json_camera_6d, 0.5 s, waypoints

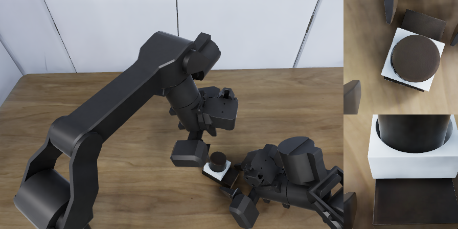R 141 149 578, -62 4 78, 60 -62 51, 67. L 81 66 533, 42 68 61, -30 73 -61, 66. Camera 556, -6 -66 -75
{"right": {"position": [0.141, 0.149, 0.578], "rotation": [-0.508, -0.783, -0.360, 0.597, -0.621, 0.508], "gripper": 0.067}, "left": {"position": [0.081, 0.066, 0.533], "rotation": [0.860, -0.074, -0.505, -0.296, 0.733, -0.612], "gripper": 0.066}}

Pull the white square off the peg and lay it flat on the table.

{"right": {"position": [0.140, 0.150, 0.578], "rotation": [-0.508, -0.782, -0.362, 0.594, -0.622, 0.509], "gripper": 0.000}, "left": {"position": [0.091, 0.088, 0.562], "rotation": [0.744, 0.117, -0.658, -0.559, 0.649, -0.516], "gripper": 0.066}}
